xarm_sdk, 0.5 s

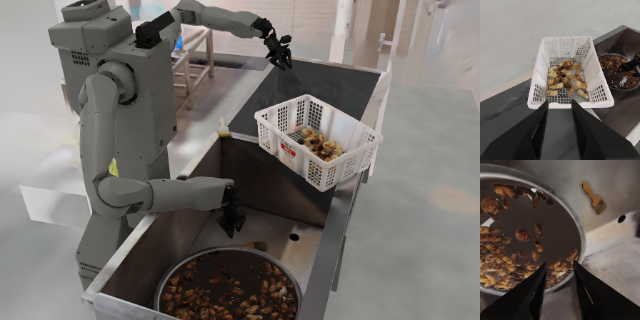R 497 -201 -108, 8 9 -99, 42 90 11, 41. L 511 447 313, 66 -43 -61, -55 -84 -1, 39. Camera 968 -1457 1149, -28 78 -56, 94 34 0
right.set_servo_cartesian([497.4, -201.1, -107.7, 173.7, 1.9, 155.0])
right.set_gripper_position(385)
left.set_servo_cartesian([511.2, 447.3, 313.4, -179.2, -52.4, -33.9])
left.set_gripper_position(369)

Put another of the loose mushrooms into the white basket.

right.set_servo_cartesian([478.3, -240.1, -174.7, 179.0, 0.4, 156.2])
right.set_gripper_position(387)
left.set_servo_cartesian([511.2, 447.3, 313.3, -179.3, -52.4, -33.8])
left.set_gripper_position(379)
